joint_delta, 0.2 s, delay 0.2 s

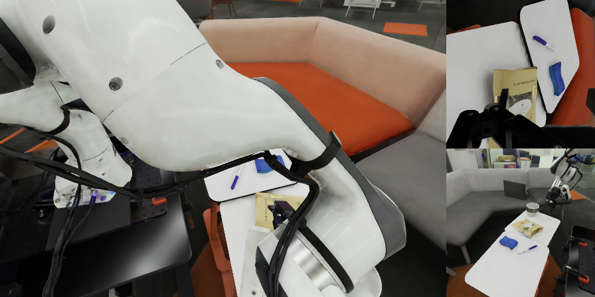R joints -64 44 10 -98 25 100 -47, 387 -319 177, 8 78 -62, 34 56 75, 88. Camera 218 -551 699, 20 70 -69, 95 -32 -5

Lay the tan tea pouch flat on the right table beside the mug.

R500502500505500497500500
